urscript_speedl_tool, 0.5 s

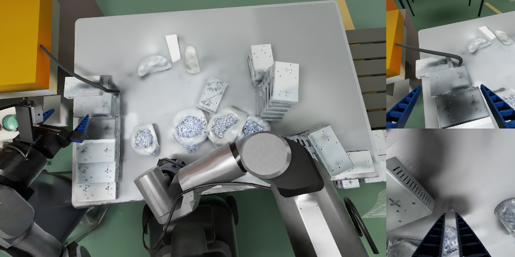R -45 730 5, 11 96 27, -93 0 37, 16. L -362 549 138, 12 59 80, 99 2 -16, 101. Camera 754, 1 98 18, 100 -1 0

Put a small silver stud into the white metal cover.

speedl(in_tool([-0.004, 0.005, -0.009, 0.18, 0.06, 0.66]), a=5) # right
rq_move(229) # right
speedl(in_tool([0.000, 0.000, 0.000, 0.00, 0.00, 0.00]), a=5) # left
rq_move(0) # left
